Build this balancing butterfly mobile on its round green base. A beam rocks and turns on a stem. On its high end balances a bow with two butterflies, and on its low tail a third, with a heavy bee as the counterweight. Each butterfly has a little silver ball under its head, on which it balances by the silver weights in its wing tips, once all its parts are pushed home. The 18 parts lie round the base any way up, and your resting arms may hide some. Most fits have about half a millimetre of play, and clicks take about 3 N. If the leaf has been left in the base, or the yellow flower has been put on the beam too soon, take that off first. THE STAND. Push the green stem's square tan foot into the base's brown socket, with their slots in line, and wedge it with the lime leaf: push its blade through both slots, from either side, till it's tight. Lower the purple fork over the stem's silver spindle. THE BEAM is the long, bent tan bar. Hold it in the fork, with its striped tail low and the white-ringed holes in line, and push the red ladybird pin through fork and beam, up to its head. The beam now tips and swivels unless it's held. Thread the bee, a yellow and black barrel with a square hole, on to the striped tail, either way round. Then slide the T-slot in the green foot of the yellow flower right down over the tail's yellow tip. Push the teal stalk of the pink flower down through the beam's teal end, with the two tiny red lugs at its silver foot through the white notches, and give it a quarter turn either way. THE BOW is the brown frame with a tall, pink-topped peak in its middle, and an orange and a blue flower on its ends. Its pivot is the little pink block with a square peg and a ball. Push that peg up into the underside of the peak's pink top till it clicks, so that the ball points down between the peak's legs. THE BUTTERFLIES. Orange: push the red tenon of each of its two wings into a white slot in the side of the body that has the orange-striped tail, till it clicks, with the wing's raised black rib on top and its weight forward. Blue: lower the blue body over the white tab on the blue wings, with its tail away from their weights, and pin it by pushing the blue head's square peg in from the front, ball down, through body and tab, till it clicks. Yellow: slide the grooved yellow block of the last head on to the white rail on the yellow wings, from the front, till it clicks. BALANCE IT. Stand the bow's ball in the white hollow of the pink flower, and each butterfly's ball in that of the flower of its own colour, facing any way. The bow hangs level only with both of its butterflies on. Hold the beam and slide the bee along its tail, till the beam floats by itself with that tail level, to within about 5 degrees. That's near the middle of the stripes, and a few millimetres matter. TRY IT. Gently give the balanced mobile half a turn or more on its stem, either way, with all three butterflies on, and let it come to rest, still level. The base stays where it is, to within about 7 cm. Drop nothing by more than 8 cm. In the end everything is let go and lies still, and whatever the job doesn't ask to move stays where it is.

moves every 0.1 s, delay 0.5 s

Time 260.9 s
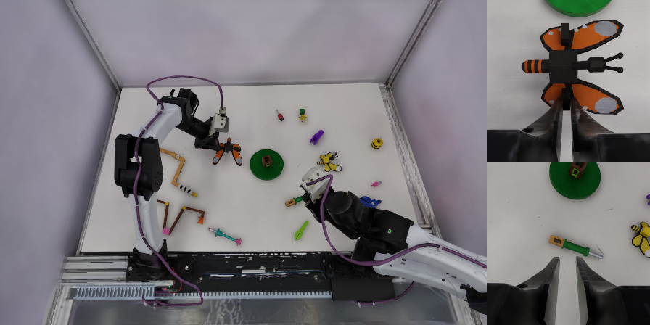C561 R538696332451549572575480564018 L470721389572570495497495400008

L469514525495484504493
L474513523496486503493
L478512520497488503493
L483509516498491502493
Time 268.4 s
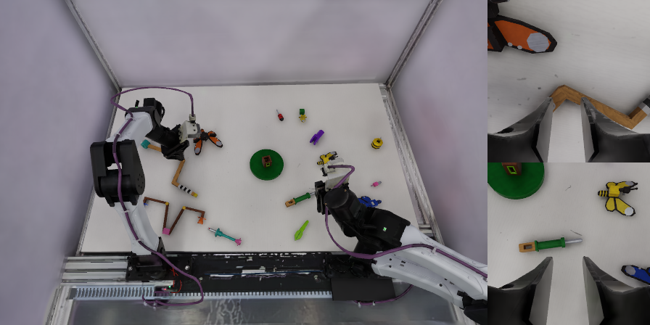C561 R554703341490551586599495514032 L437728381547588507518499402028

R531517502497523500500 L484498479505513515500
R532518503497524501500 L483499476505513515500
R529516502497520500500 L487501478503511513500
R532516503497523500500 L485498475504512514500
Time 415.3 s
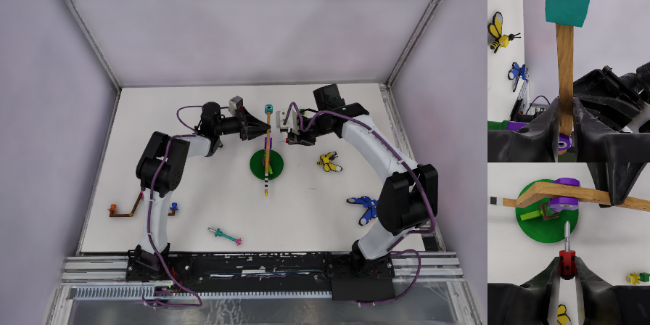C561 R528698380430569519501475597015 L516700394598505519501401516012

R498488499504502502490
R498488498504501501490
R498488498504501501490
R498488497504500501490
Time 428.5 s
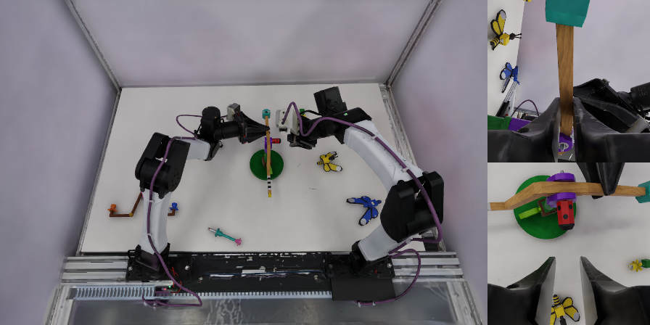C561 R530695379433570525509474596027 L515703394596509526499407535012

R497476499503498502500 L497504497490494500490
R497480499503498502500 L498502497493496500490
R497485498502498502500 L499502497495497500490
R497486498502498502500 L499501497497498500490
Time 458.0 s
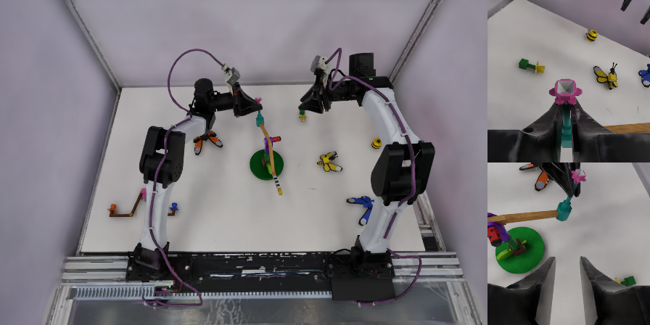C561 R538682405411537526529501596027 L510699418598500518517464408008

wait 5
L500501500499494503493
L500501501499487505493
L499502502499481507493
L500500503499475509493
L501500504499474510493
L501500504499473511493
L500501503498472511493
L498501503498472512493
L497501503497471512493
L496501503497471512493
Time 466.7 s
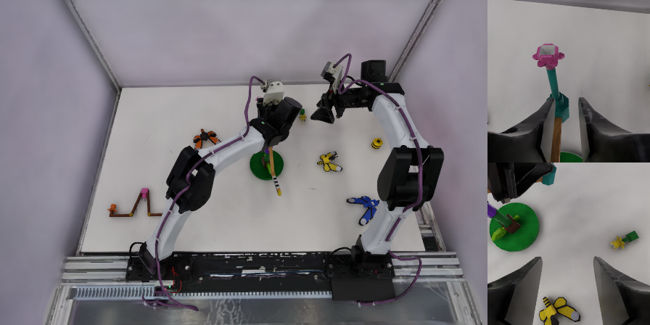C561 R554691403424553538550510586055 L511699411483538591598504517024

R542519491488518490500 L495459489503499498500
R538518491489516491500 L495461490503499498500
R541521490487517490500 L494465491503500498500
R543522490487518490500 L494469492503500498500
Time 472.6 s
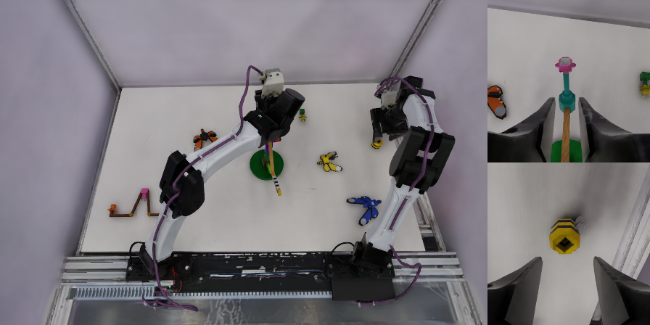C561 R618726400499596528600498510055 L510685407482537591598502518024

R492525497497499502500 L500498500
R492523497497499502500
R492521496496499502500
R492519496496499502500
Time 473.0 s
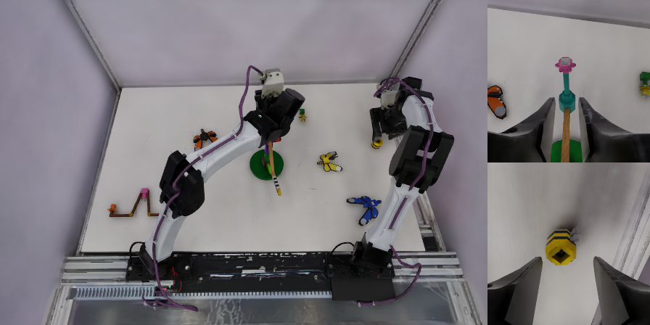C561 R619730401499596529600498510055 L510685407482537591598502518024

R492517495496499502500
R492515495496499502500
R492514495497499502500
R492514495497499502500
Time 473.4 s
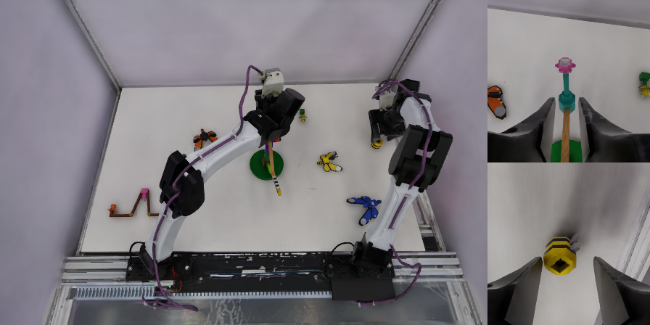C561 R619732402500596530599497510055 L510685407483536591598502518024

R492513495497499502500
R494510496497500502500
R497505498
hold
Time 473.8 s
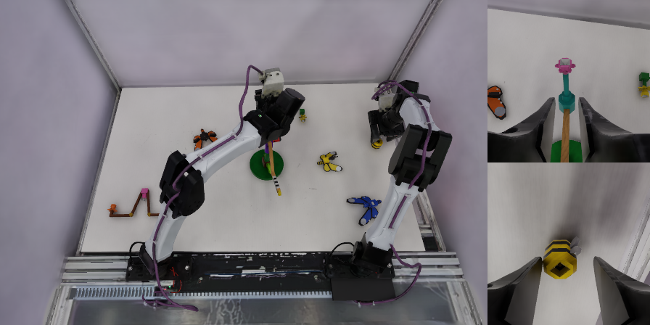C561 R618733402499596529599498510055 L510685407483536591598502518024

R500498500
R500497500
R500498500
R500497500
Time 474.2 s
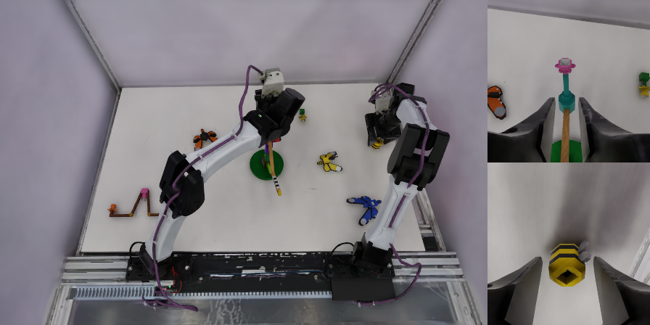C561 R617737401498597526599499511055 L510685407483536591598502518024

R501497500
R501498499
R501498499
R501498499
R501498500
R501498500
R501498500
R501498500
R501498501
R501498501
R501498501
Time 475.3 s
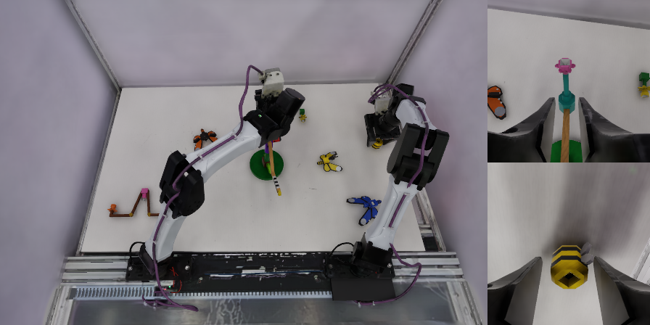C561 R616737401497597526599500510055 L510685407483536591598502518024

R501498501501500499460
R501498501501500499460
R501498501501500499460
R501498501501500500466
R501498501501500500466
R500498501501500500466
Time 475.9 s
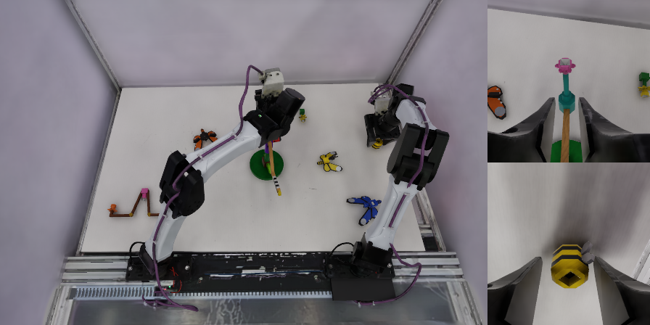C561 R616737400497597525599500510046 L510685407483536591598502518024

R500498501
R500498501
hold
R500498501
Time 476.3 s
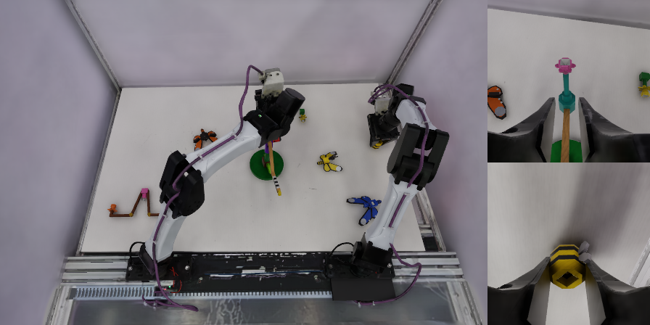C561 R616737401497597525599500510034 L510685407483536591598502518024

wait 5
R499486500 L498495494501504501500
R499473498 L497491487503509502500
R488469490501495495490 L495489481504513502500
R478466482502491490490 L498488479505516502500
R476468482503490488490 L503491485505514501500
R471475480504488485490 L505496486505515502500
R473483483505487483490 L505501485504516503500
R480492482504489483490 L504506485503515504500
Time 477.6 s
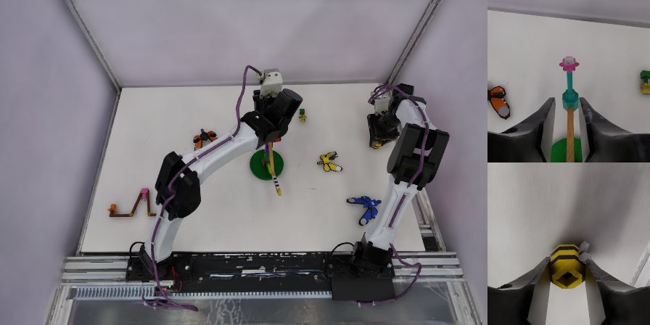C561 R616736399497597524599501510034 L508683404486536592599504514024

R480490482506489482490 L504501484504516504500
R480486486509489482490 L505498484505517503500
R482486488510490483490 L505501484505516503500
R479484487512490483490 L504502483505516503500
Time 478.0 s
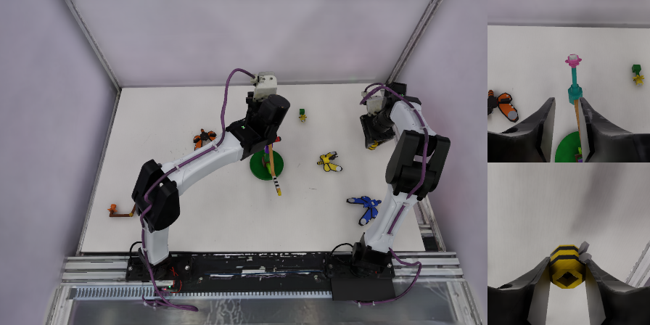C561 R605727392501596528597493522034 L506677398498531595600504501024

R479484488513490483490 L505502483505517503500
R481486488513491484490 L505505483504516504500
R479485487513491485490 L505504483504516504500
R478484488515492485490 L505504482505517504500
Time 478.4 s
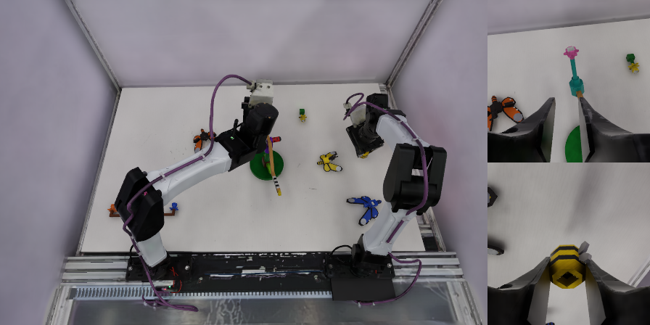C561 R595726383508595532592481533034 L504675392510527596599506488024

R480485488515493486490 L505507483504516504500
R477485486516493487490 L504507482504517504500
R477484487517494488490 L504506482505517504500
R479484488517495489490 L504508483504516504500
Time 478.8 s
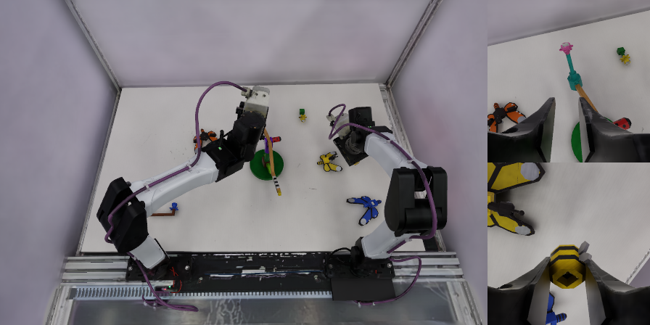C561 R585722375513589544584467543034 L503672386522523595596509475024

R477484487518496491490 L503509483504516504500
R476483486519497493490 L504509483504517504500
R477484486519497494490 L504511483504516505500
R476483485520497495490 L503511482504517505500
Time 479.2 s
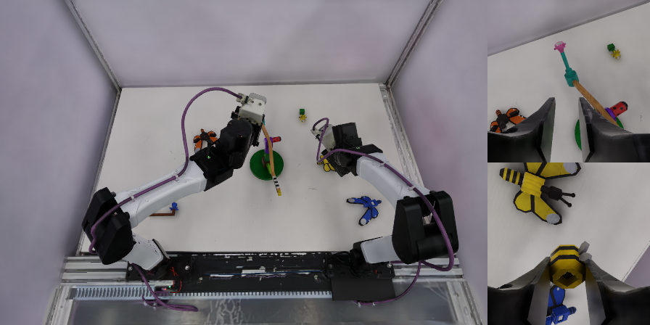C561 R576720368513583554576456549034 L501670381533520592593512464024

R476482485521498497490 L502511483505516504500
R477482486520500498490 L501512484504516504500
R475482485520500500490 L501513485504516505500
R475481485521501501490 L501512485504516505500
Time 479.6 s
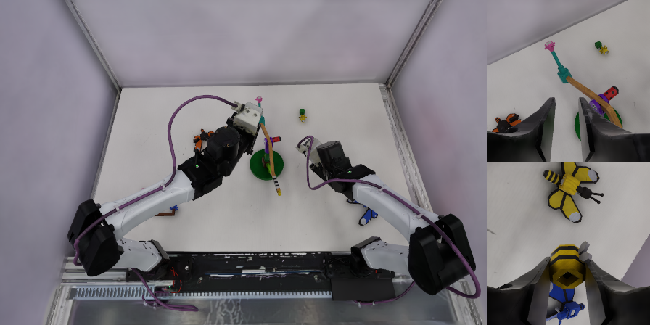C561 R565717360508574566567446552034 L501669374545517588587515452024

R477482485521501502490 L501514485504516505500
R477482484521501503490 L501517483504516505500
R476480484521502505490 L501517483504516505500
R476479484520502506490 L502517483504516505500
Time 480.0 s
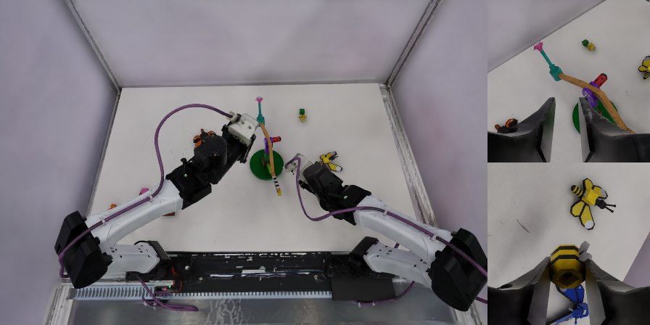C561 R555714352500564577561439551034 L499668368556515581579519442024

R475479483520502508490 L502516483504516505500
R475480483520502510490 L501517482504517505500
R476482484519503510490 L501519482503516506500
R475483483518502510490 L501522481503517506500
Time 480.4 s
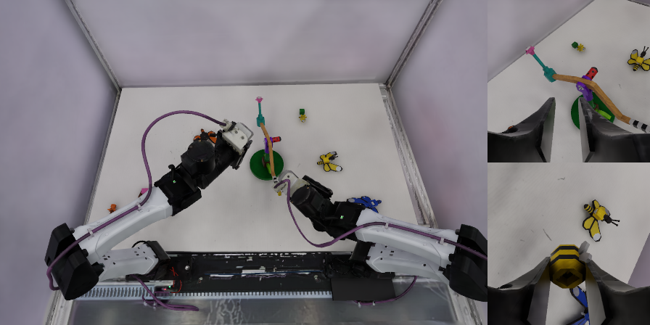C561 R543711343487552584557434549034 L497668362567512573569525432024

R476483484517503511490 L502524481502517507500
R478482486517503511490 L502527482502516507500
R487485493514506509490 L503526488500513507500
R490487498513506508490 L503526488500512506500
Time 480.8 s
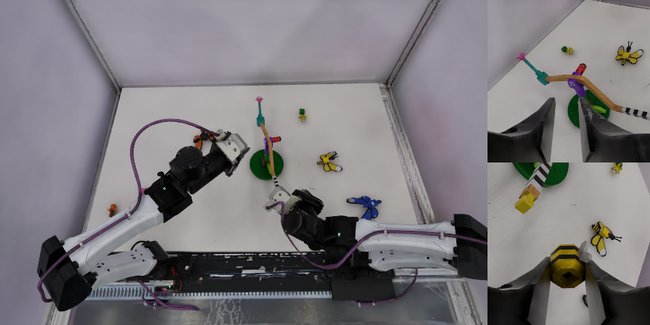C561 R533708336475541588558434547034 L496667357575509566561529426024

R491489500511506507490 L503526490499511506500
R489491499511504507490 L501527490499510506500
R493493504509505504490 L502525493499508506500
R498495509508506502490 L503524497498506505500
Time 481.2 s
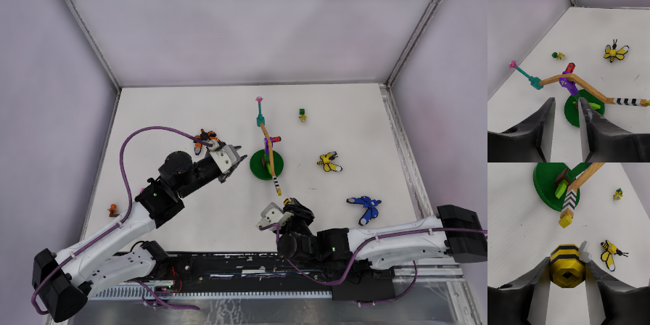C561 R524705329465530589561435546034 L495667351582508556551534421024

R502496513507507501490 L504524500497504505500
R503498514506507500490 L504525502497503505500
R504501515505507499490 L503525503497502504500
R503502514504506498490 L503524503496502504500
